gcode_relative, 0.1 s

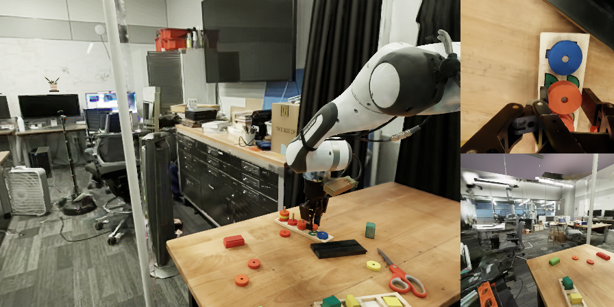R 591 -377 42, -1 1 -100, 4 100 1, 36. Camera 127 430 515, 72 -66 -24, -68 -73 -1

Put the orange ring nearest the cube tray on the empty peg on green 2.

G91 G1 X-0.2 Y0.1 Z-0.7 A0.0 B0.0 C0.0 S0.0
